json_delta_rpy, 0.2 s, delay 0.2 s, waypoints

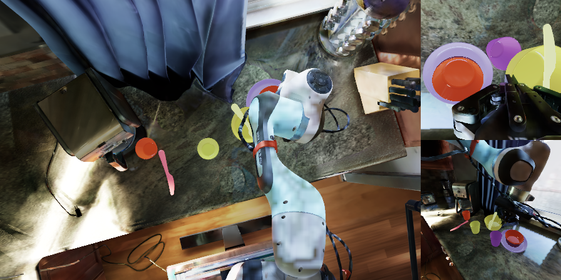R 571 -190 167, -5 25 -97, -24 94 25, 2. Camera 461 27 1300, 7 -2 -100, -24 -97 0

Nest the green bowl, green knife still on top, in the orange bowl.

{"arm": {"position": {"x": 48.6, "y": -111.5, "z": -26.5}, "rotation": {"roll": 0.4, "pitch": 0.5, "yaw": -9.6}, "grip": 0.00}}
